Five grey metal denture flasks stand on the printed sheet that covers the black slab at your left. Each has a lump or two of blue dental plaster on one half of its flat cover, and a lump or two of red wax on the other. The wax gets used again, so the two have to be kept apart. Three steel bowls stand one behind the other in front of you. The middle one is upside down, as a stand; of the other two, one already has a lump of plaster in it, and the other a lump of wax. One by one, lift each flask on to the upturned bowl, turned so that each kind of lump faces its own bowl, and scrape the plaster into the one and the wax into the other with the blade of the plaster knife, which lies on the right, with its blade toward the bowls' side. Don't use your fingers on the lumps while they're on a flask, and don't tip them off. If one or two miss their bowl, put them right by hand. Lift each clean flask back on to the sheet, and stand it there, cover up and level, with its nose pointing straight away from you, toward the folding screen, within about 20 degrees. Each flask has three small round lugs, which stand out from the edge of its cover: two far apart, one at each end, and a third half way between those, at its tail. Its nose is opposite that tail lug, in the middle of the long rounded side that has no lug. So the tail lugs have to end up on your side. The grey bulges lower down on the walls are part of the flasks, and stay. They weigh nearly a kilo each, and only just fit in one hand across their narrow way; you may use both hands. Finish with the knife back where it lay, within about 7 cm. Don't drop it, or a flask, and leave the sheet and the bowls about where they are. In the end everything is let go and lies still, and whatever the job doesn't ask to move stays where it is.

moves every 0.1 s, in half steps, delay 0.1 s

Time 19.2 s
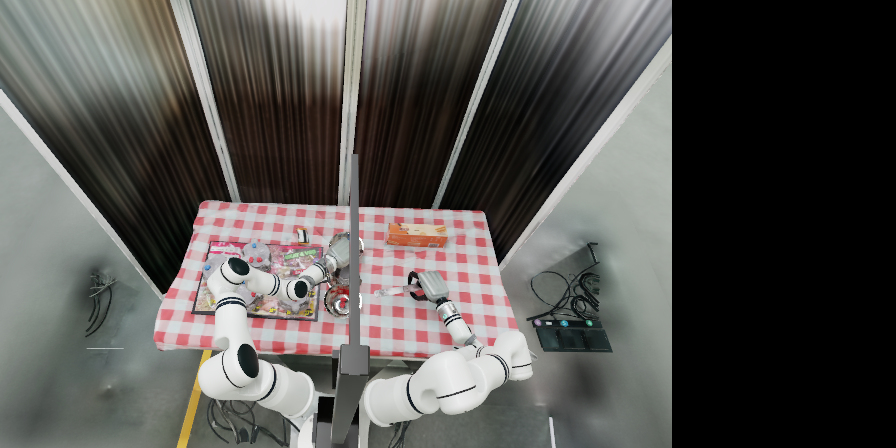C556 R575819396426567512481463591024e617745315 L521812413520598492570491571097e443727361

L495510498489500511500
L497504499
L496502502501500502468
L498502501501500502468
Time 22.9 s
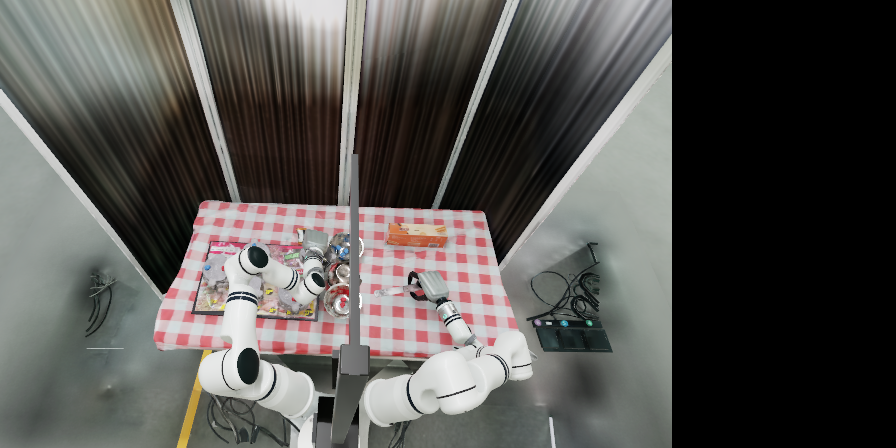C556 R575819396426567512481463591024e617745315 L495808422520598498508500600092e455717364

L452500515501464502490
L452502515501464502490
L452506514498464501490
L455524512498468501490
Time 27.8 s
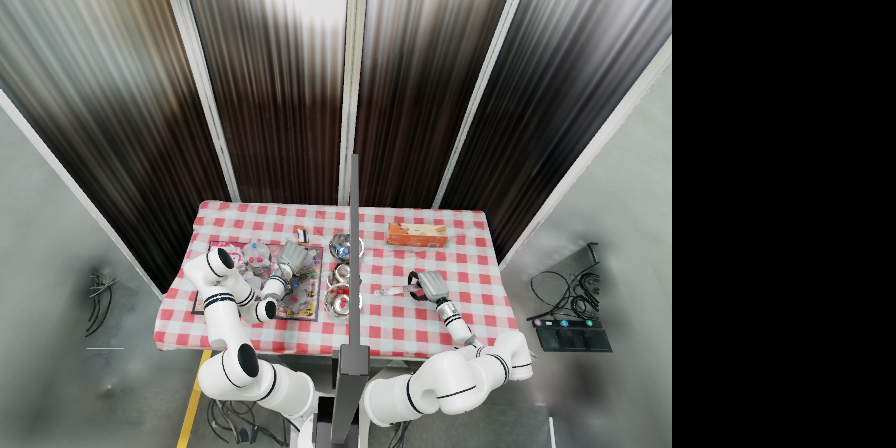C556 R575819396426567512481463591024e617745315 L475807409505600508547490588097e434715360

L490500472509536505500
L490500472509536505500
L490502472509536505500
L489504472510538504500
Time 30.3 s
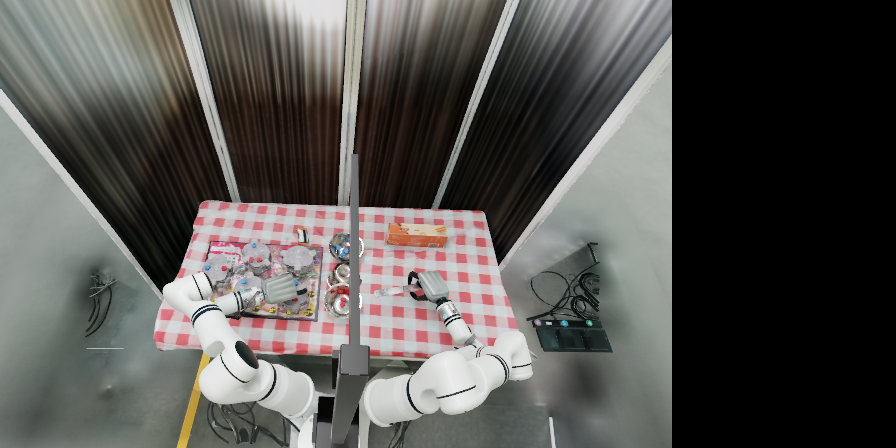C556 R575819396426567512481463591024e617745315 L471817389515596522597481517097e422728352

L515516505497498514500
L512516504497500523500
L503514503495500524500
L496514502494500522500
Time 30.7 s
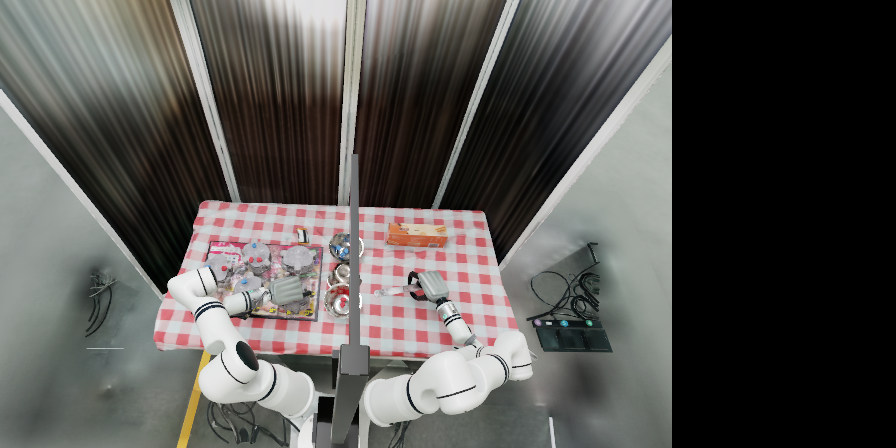C556 R575819396426567512481463591024e617745315 L473821389504598520598492518097e425725354

L494508502497500514500
L496502502
L498500501501500502467
L500500500500500500467
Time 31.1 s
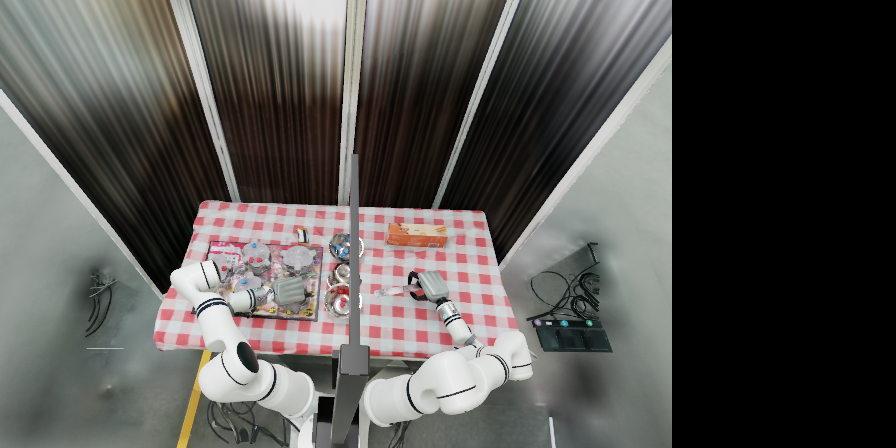C556 R575819396426567512481463591024e617745315 L472822389497598518598500518094e427721357

L498502501500500500480
L498500501500500500480
L500500500500500500480
L500496500
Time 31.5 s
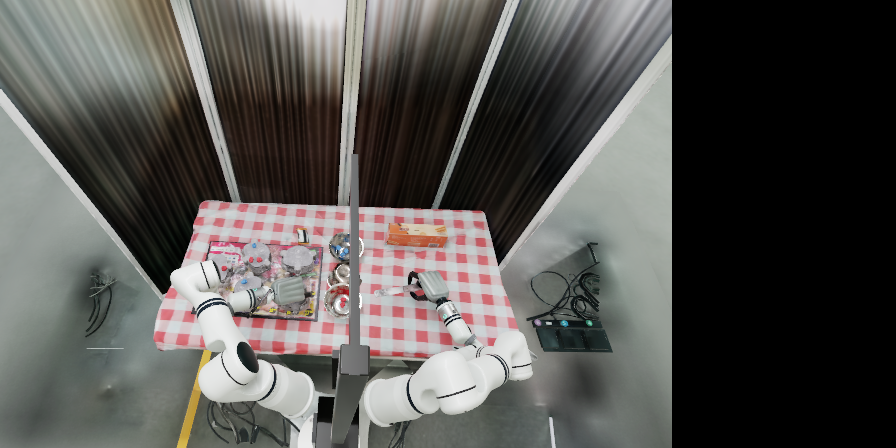C556 R575819396426567512481463591024e617745315 L472822389497598518598500518092e427721357

L500492500
L501478502
L502462504
L506466508
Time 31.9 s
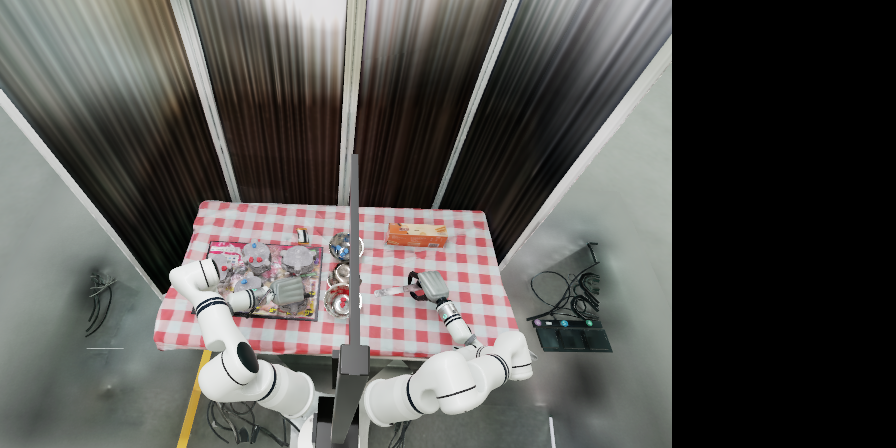C556 R575819396426567512481463591024e617745315 L471821388495599516598502518092e427719357

L508478510505500496490
L509488505
L509488507
L509488507
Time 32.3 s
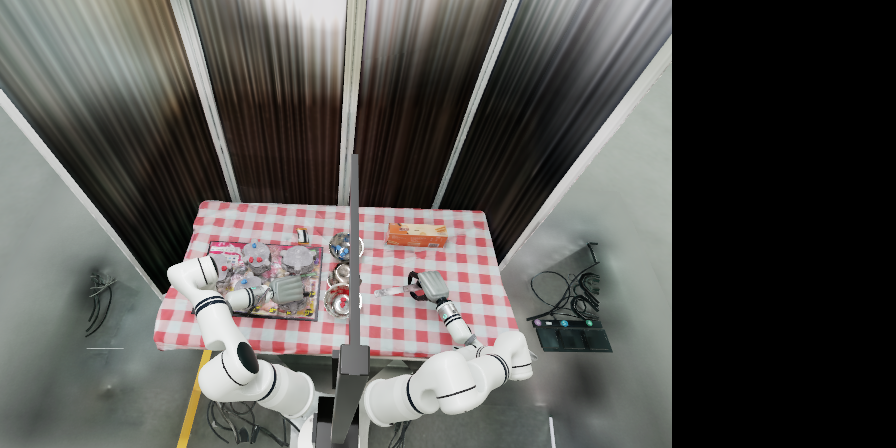C556 R575819396426567512481463591024e617745315 L471819388495598517598502518092e426717357

L509488507
L507490506
L504494505
L502496504
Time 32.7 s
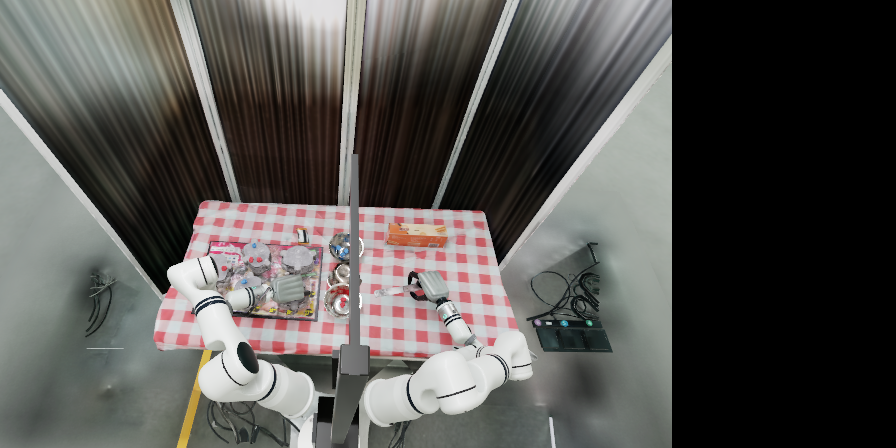C556 R575819396426567512481463591024e617745315 L472818389496598518598501518092e426717357

hold
hold
L502482499
L502466499
L503448503
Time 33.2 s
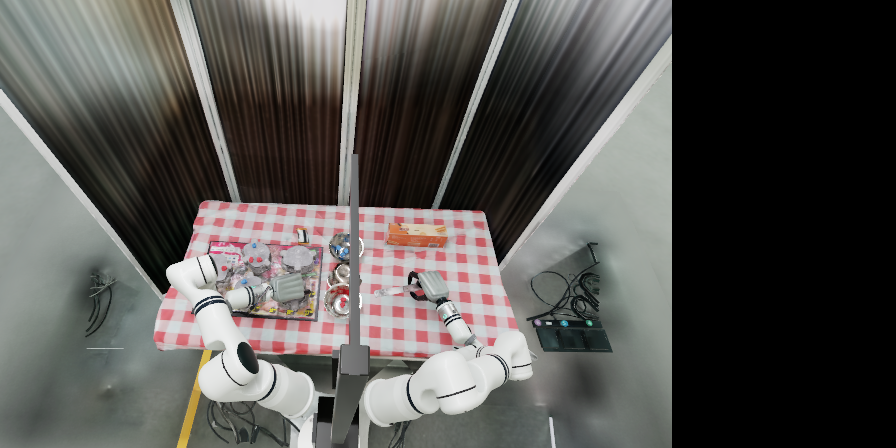C556 R575819396426567512481463591024e617745315 L472815389497598518598500518092e426714357

L506436504
L522442512501504502490
L538456519499506503490
L552476526499506503490
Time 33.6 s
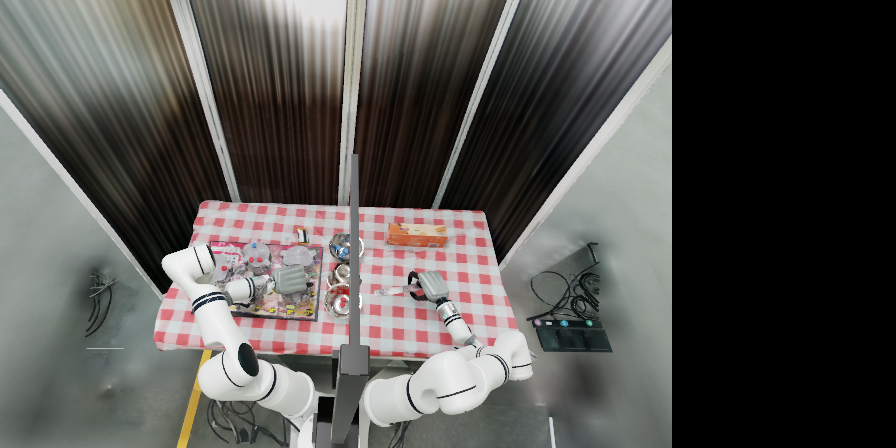C556 R575819396426567512481463591024e617745315 L476804391497598518599500517092e428704358

L560490529501506502490
L562500530500506500490
L563504528500506500490
L562504530501506502490
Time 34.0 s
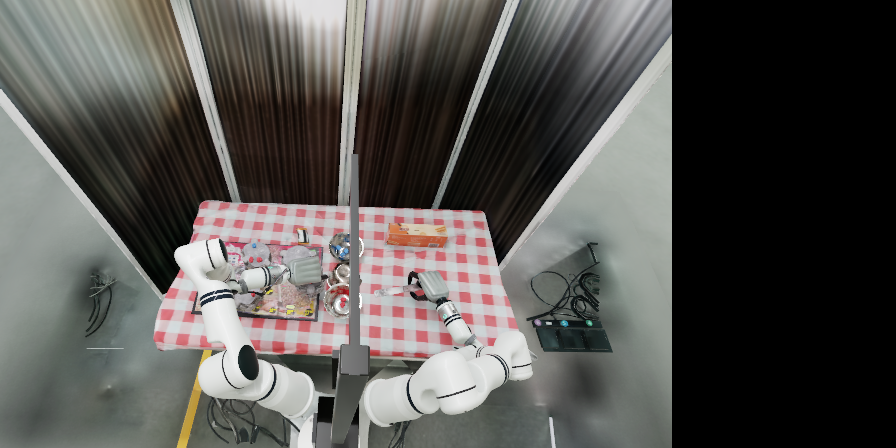C556 R575819396426567512481463591024e617745315 L488801397498598519599500513092e436701360

L562502530499508503490
L563502532501508502490
L565502532503506501490
L564504530500506500490
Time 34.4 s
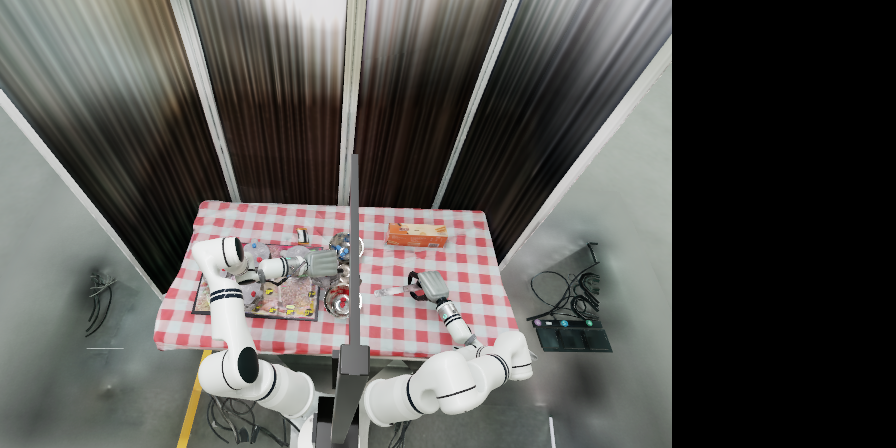C556 R575819396426567512481463591024e617745315 L501801404498598519600500508092e444703362

L562502530500506500490
L561508533501506502490
L561514531501506502490
L541536522501506502490
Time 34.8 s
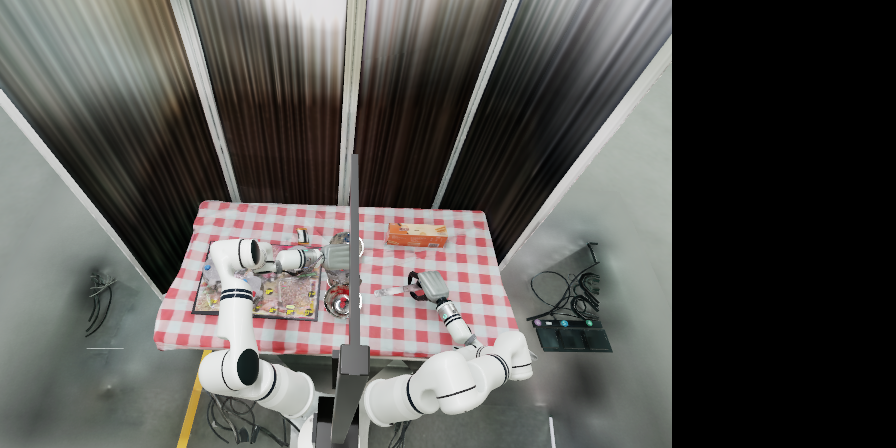C556 R575819396426567512481463591024e617745315 L514802410500598518600499504092e452707364

L525556513
L506554504
L498538501
L495524504
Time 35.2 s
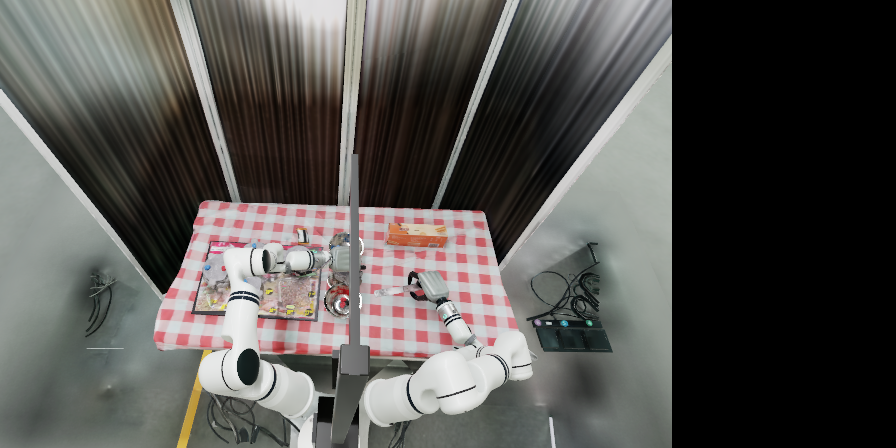C556 R575819396426567512481463591024e617745315 L519811412500598518600500501092e457716364

L497518503
L497512503
L497506503
L497502503501498502516
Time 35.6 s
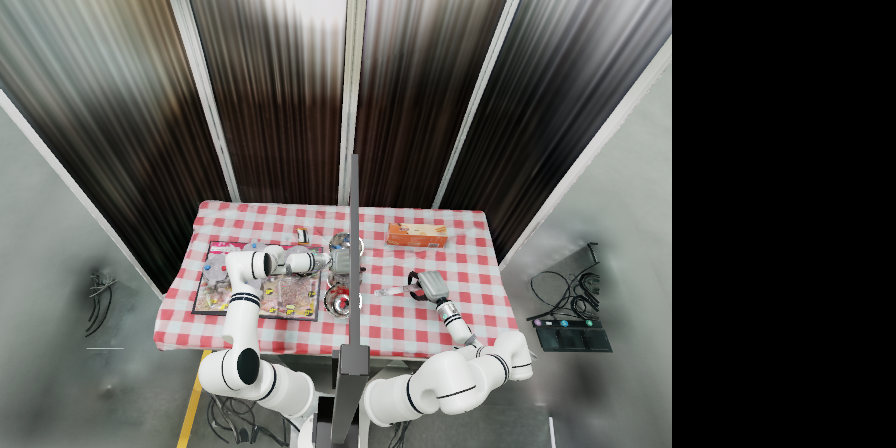C556 R575819396426567512481463591024e617745315 L519813412500598518600500501092e457720364

L497502503501498502516
L497502503501498502511
L491508499
L493510499
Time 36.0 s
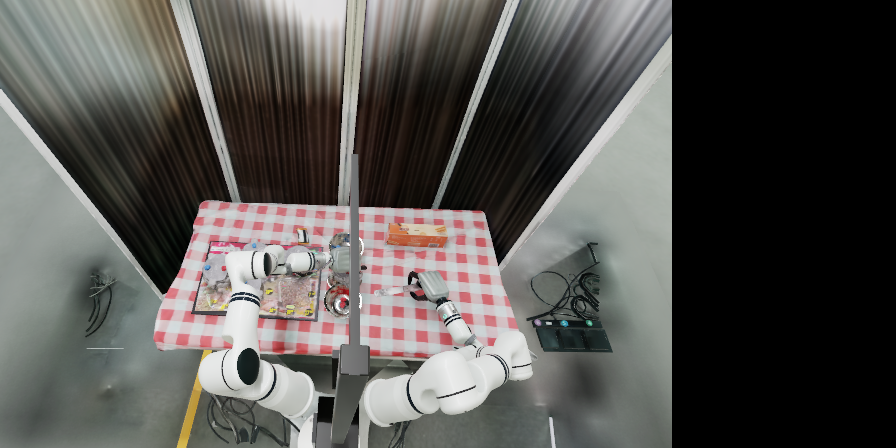C556 R575819396426567512481463591024e617745315 L520812413501598519600499502096e457719364

L496506500
L497494499
L497482499
L501468502
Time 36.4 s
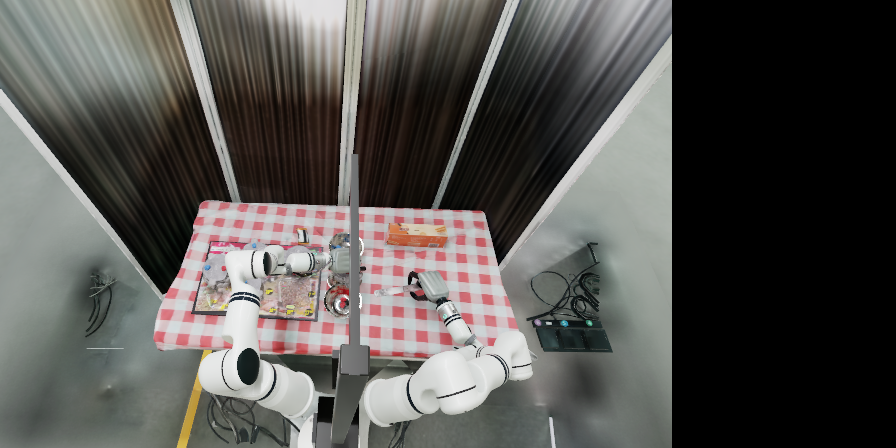C556 R575819396426567512481463591024e617745315 L519812412499598519600500502096e457718364

L501460502
L501456502
L501456502
L501472502
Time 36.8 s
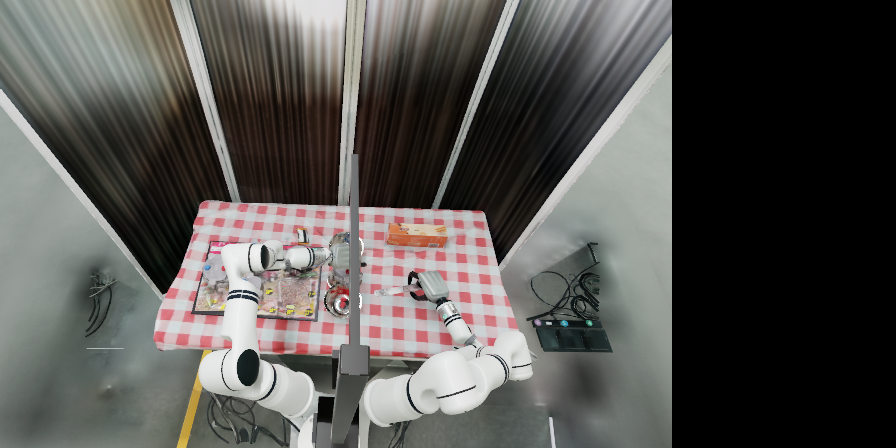C556 R575819396426567512481463591024e617745315 L519805412499598519600500502096e457711364

L501490502
hold
hold
R500488511498504494490 L485500500501494497500
R500474522495512487490 L470498501500488494500
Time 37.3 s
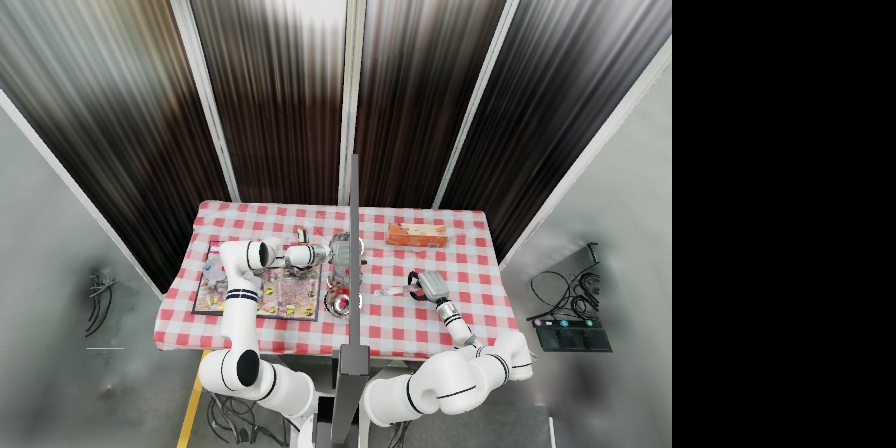C556 R575819396427568512481463591024e618744315 L519802412499598520600500503096e455708364

R500454537489518485490 L450498504498480490500
R500448541485522485490 L441494505500478489500
R494448544484524483490 L436496503500474489500
R485452543481524486490 L437494504502474488500
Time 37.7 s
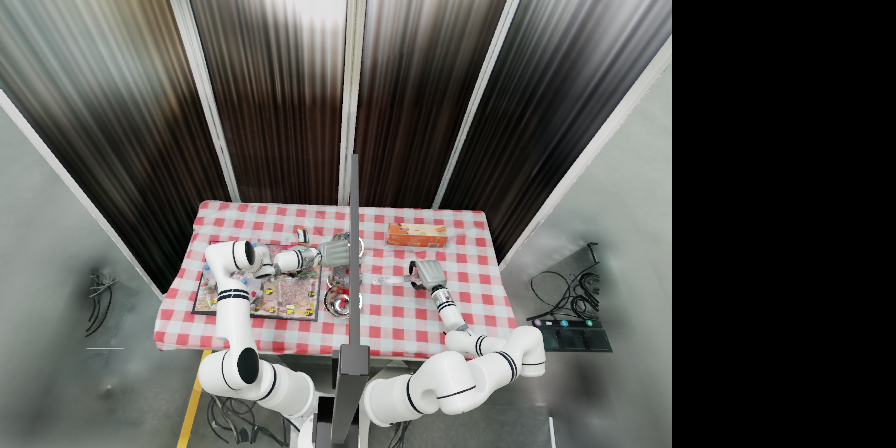C556 R575811403441580515487472595024e621736317 L509802413502598520599494515097e447708363

R466470538476520490490 L436494503501474487500
R454484536473518487490 L435494505501476487500
R443504526475514491490 L437494504502476488500
R441514520476510495490 L439494504504476490500
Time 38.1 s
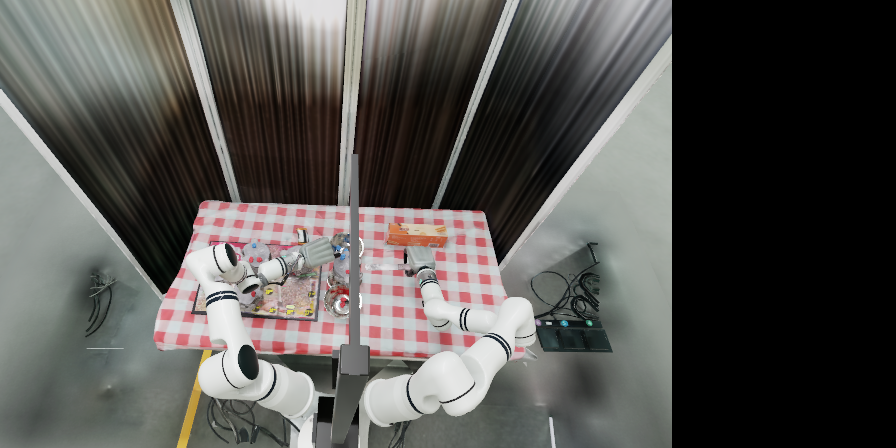C556 R569807411453588508498490599024e615728332 L496801414506597523594486532097e437710361

R447520509483504496490 L457496501501482491500
R448512506492502501490 L470498501500488494500
R451508501 L488496503501494497500
R451502501 L494498500
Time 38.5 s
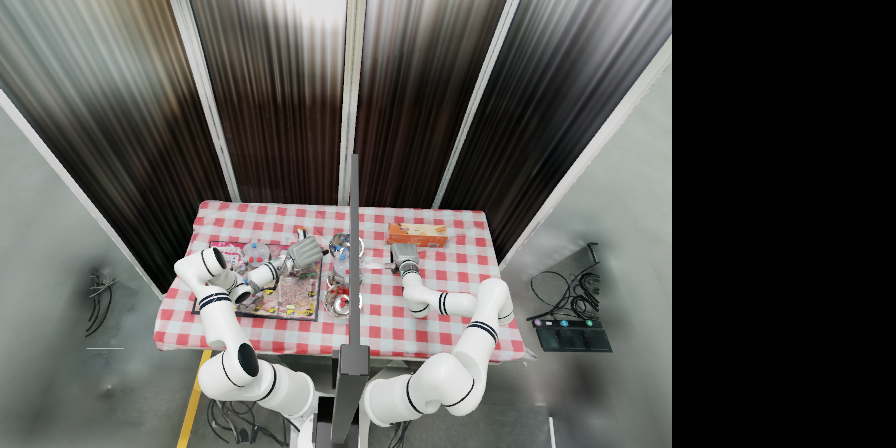C556 R558810412455589500501500600024e604727342 L488800414508597525589482542097e431711359

R449500502
R450498504
R460498502
R470498501
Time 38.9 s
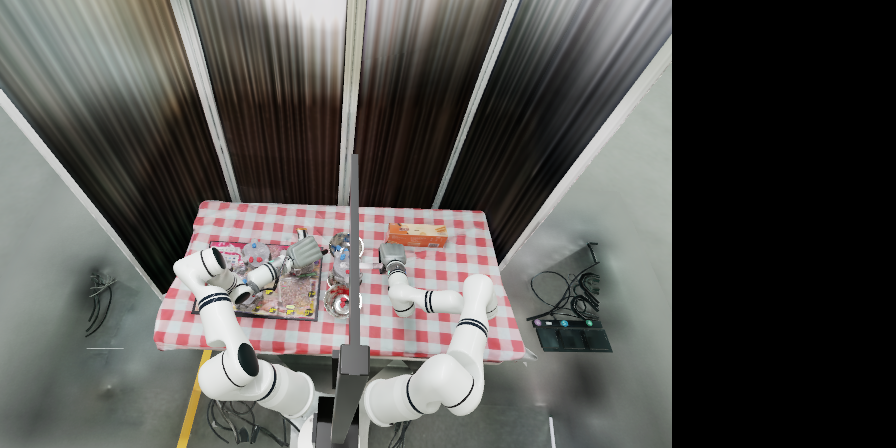C556 R548810412454589500500500600024e597729346 L487800414508597525589481542097e431711359

R487500521
R495498539500498500490
R499498555
R496498562500496500490
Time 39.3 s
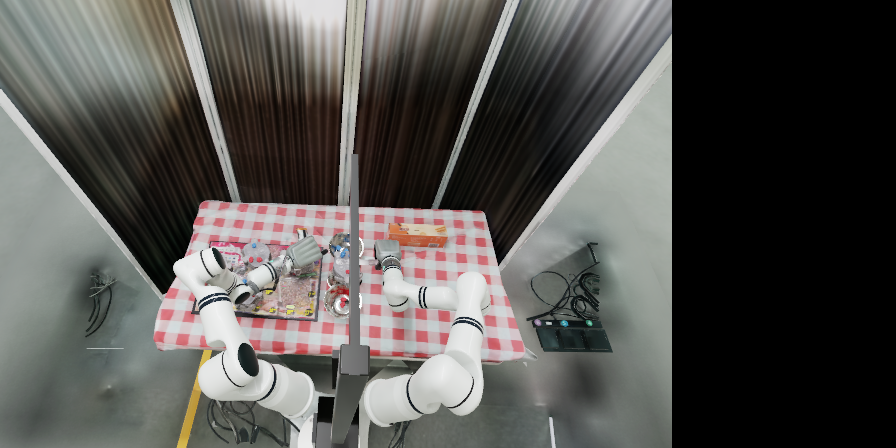C556 R546810417455589500500501600024e594729348 L487800414508597525589481543097e431711359

R496496562
R494498559
R495500513
R495500467
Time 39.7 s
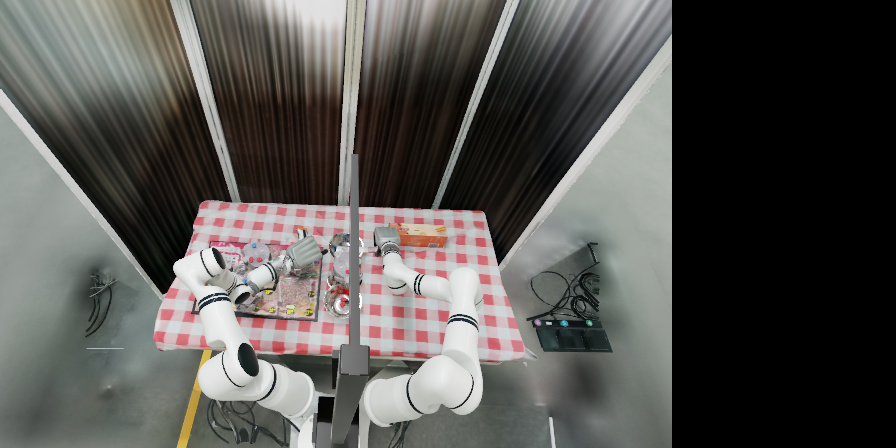C556 R546810429455589499499500600024e590728350 L487800414508597525589481543097e431711359

R500502442
R510498440502504499490
R506498437502506499490
R504500436501506497490
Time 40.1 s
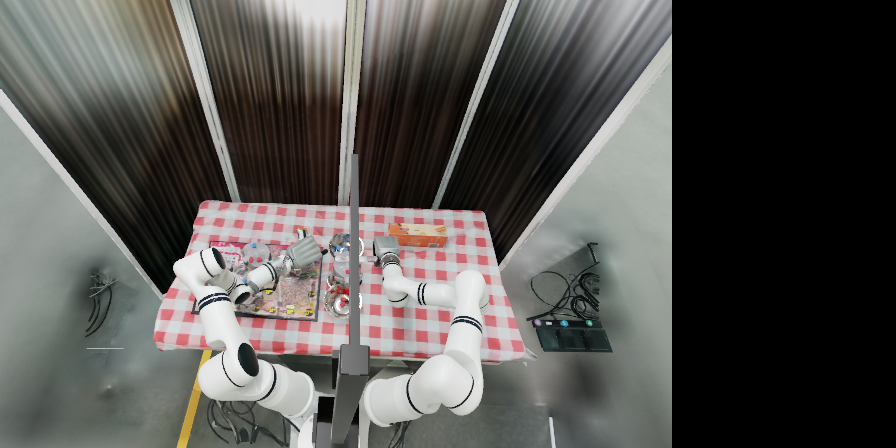C556 R545810417454589500500500600024e593729349 L487800414508597525589481543097e431711359

R497502434499512498490
R491502432500516500490
R490500433500516500490
R490500435500514500490
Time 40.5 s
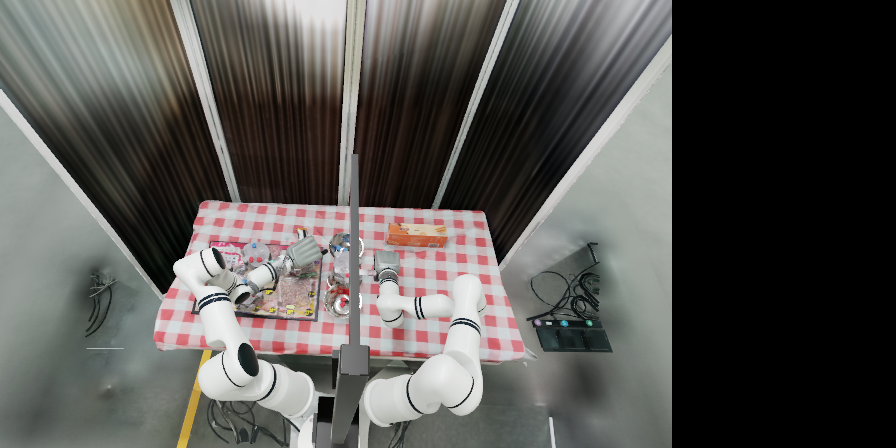C556 R544810404455589504509500600024e592734347 L487800414508597525589481543097e431711359

R489500437500514500490
R487500438500514500490
R503496475500504500490
R519492514501494502490
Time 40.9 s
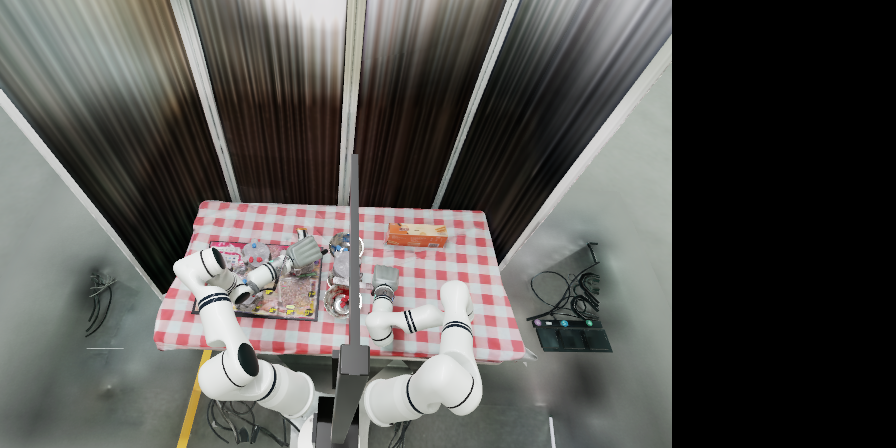C556 R542810392455589507517501598024e588739347 L487800414508597525589481543097e431711359

R541488541503490503490
R545488546502486504490
R551492544504484505490 L517502499500494500500
R555496540508482508490 L534502499500486500500
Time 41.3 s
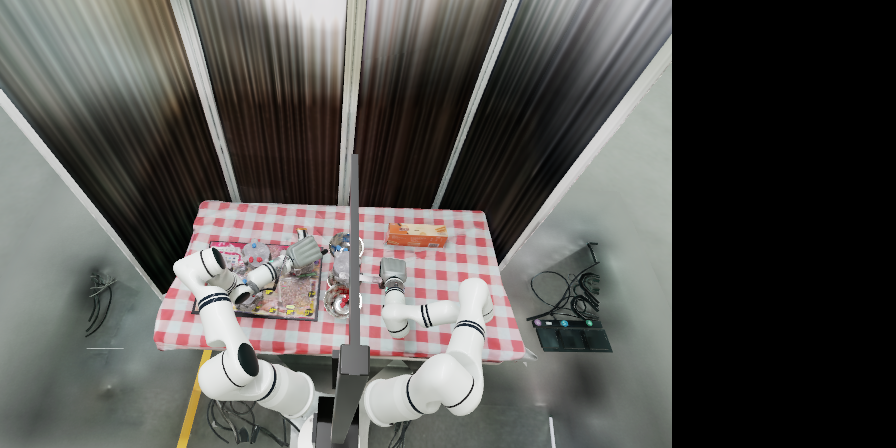C556 R549808399452587505509500600024e598733344 L487800414508596526588481543097e431712359

R562510524514480512490 L557506492497480499500
R566516512519478514490 L566506492497476497500
R563528491522478512490 L573506489496474495500
R558532483522478512490 L570506491498474496500
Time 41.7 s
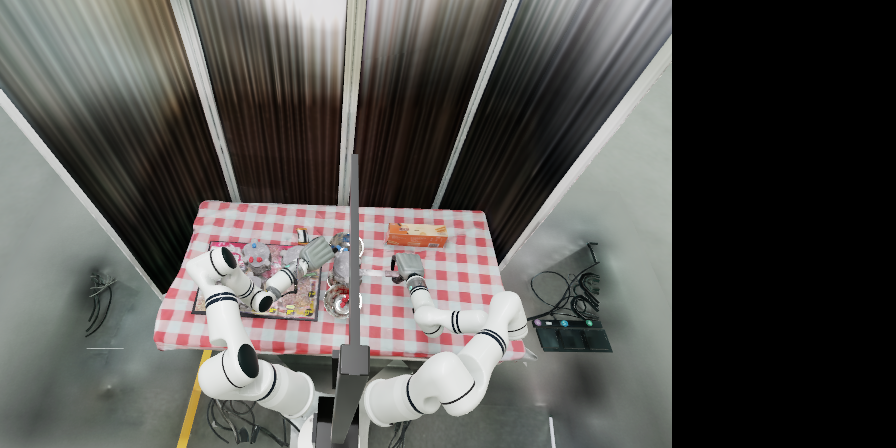C556 R561809404441581508497488599024e614730333 L497801414503596527581482556097e437715361

R534526482513486505490 L546506492497486497500
R525524481512488502490 L538504493497488497500
R518518482515486511490 L536504498500484500500
R531526476513488505490 L544504492499486498500
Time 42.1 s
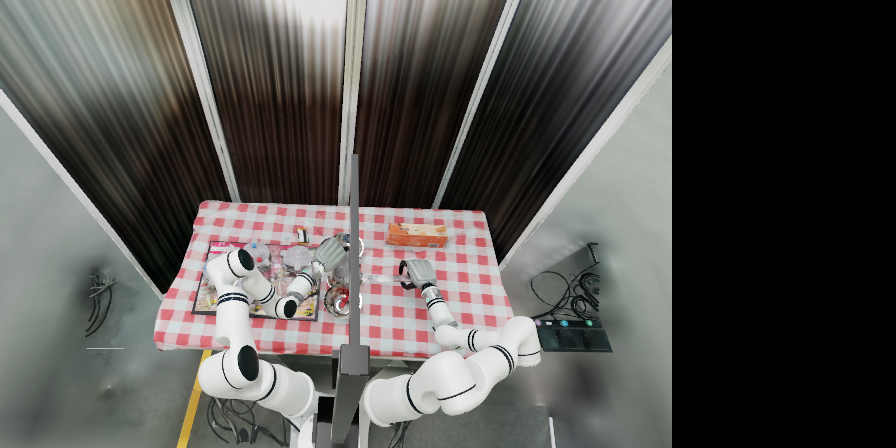C556 R568813401434574511489476596024e620736320 L506801413500596527573481566097e447719363

R517518484509490501490 L531502496499490498500
R513512490508492503490 L525500498499492498500
R513510490509492505490 L522502500500494500500
R513514490507494501490 L521502498500494500500
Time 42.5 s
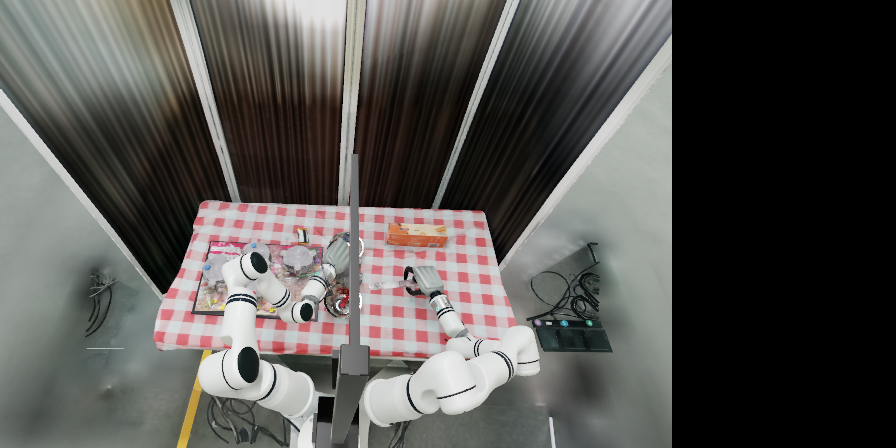C556 R572817398430570511484469594024e619740316 L512802413499596527567481572097e454723363

R510510492505494502490 L518502497
R510508492506494504490 L518500497499496498500
R510510492507496501490 L516500498500494500500
R507510491505496502490 L517500499500494500500
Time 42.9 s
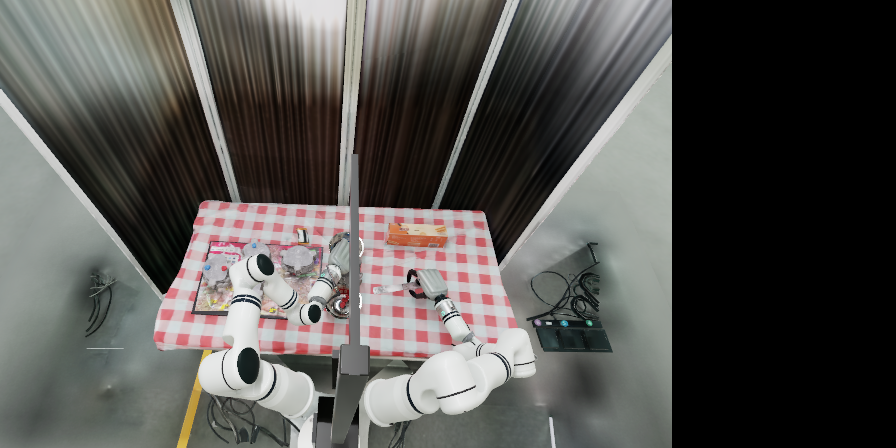C556 R574819397427568512482464592024e618743316 L515802413498596526564481574097e458724363

R504506494 L514502498
R504502498 L506500500
hold
hold
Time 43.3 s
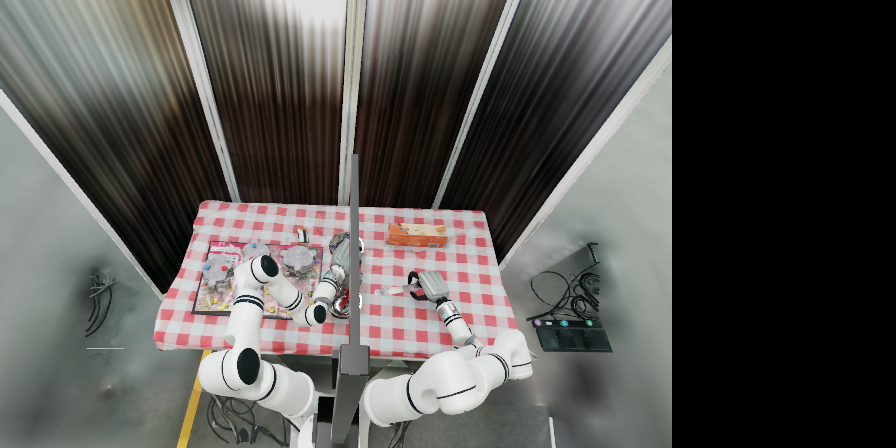C556 R575819396427567512481463591024e617745315 L517802413497596526563481575097e460726362

hold
L502512499
L502526499
L498536496
L498540496
L505532502
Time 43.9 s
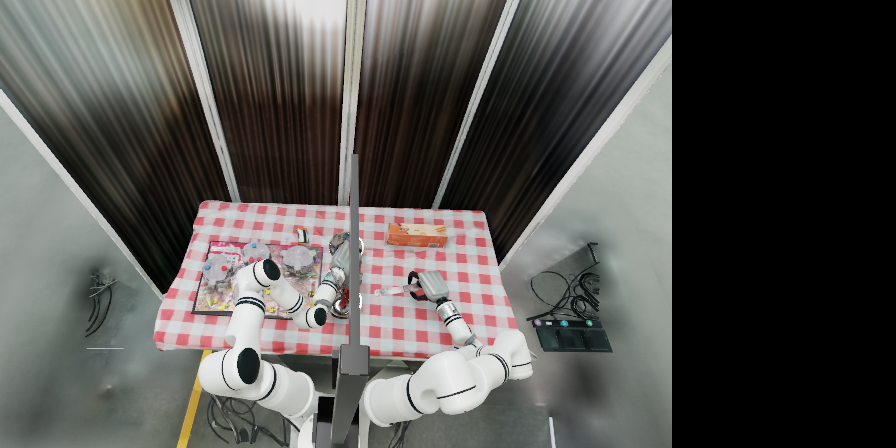C556 R575819396427567512481463591024e617745315 L517807413497596527563481575097e461729362

L510524509496502502500
L510518509490502508500
L509518507482502514500
L505514502480500515500
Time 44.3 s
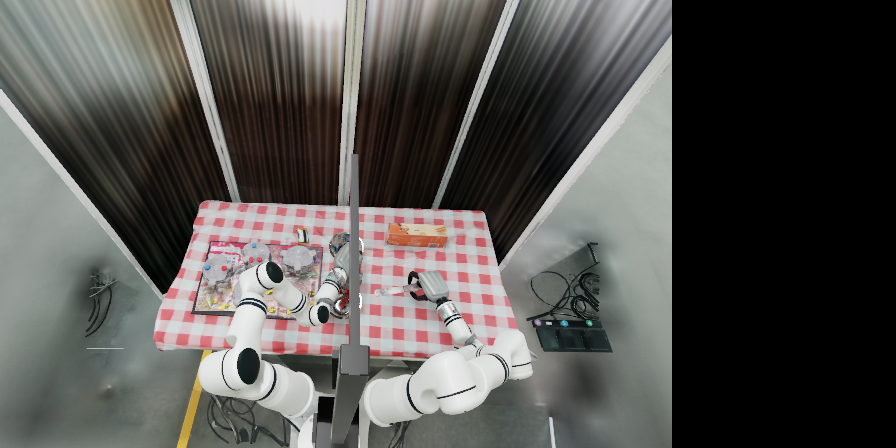C556 R575819396427567512481463591024e617745315 L518812414493597522564488576097e463730361

L499514498482500514500
L503510497490500506500
hold
L502500499498500501469
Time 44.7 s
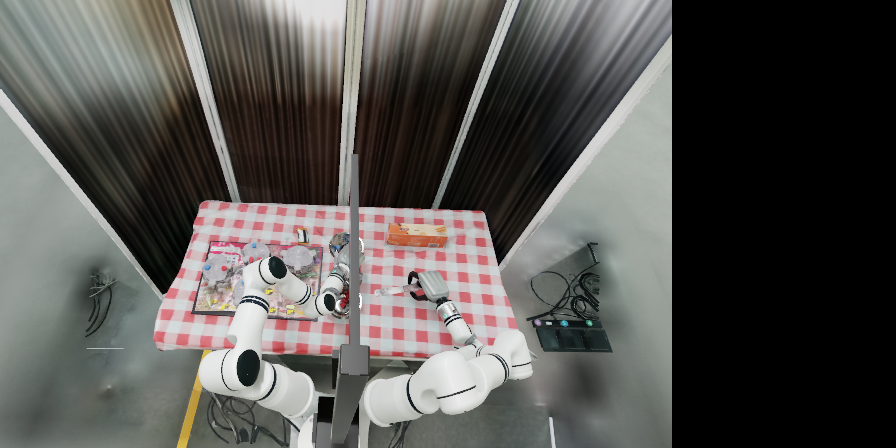C556 R575819396427567512481463591024e617745315 L518814414486598513564499577097e465725362

L501500497498500501469
L502500499500500500481
L502500499500500500481
L502500499500502500481
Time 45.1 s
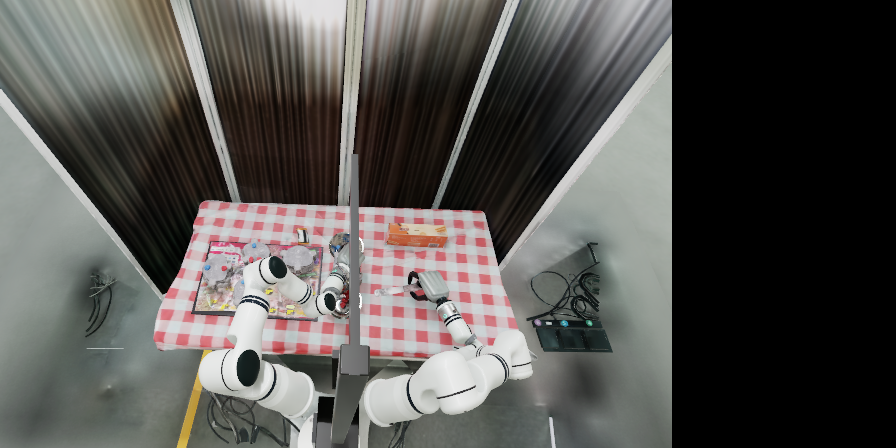C556 R575819396427567512481463591024e617745315 L518814414485598512564500577093e465725362

L502496504
L503492507
L501478508
L500462506
L502464510
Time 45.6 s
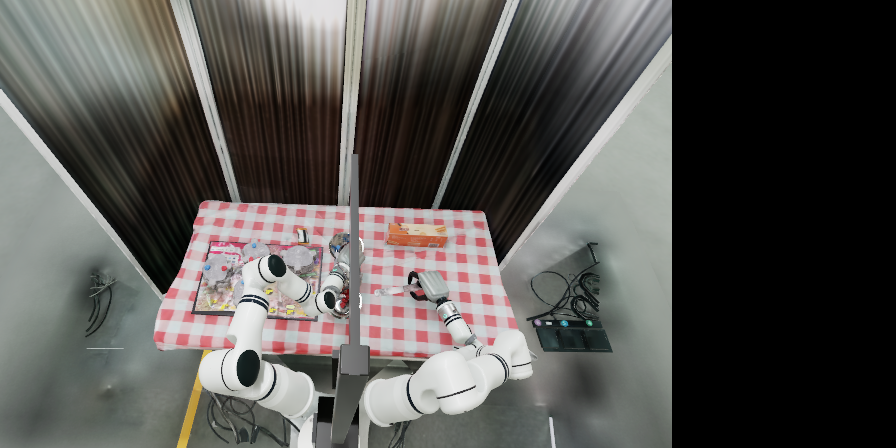C556 R575819396427567512481463591024e617745315 L518813413485598510565502576093e465723362

L501476517506498500490
L499486513
L499486513
L501486513
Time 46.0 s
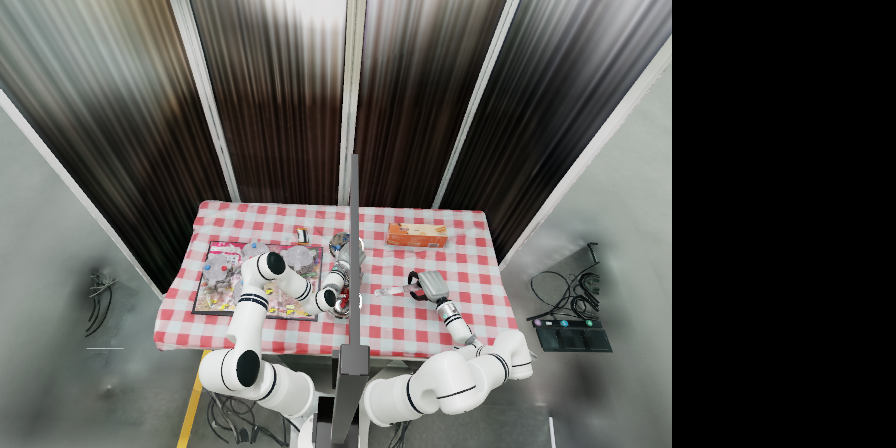C556 R575819396427567512481463591024e617745315 L519811413485598510565502576093e465721363

L501486513
L500490511
L499492507
L500496504
